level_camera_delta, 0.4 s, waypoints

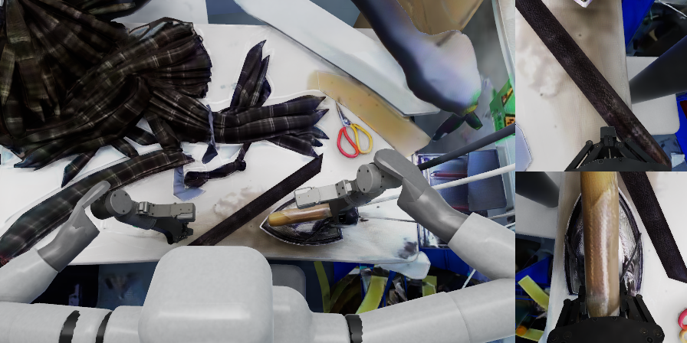R 177 1011 228, -27 96 -5, -17 0 99, 38. L -186 1095 188, 59 80 -11, 1 -14 -99, 0. Camera 1156, 0 95 32, 100 0 0

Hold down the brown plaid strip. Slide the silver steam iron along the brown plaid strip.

R548500483500515500462 L500500500500500500500
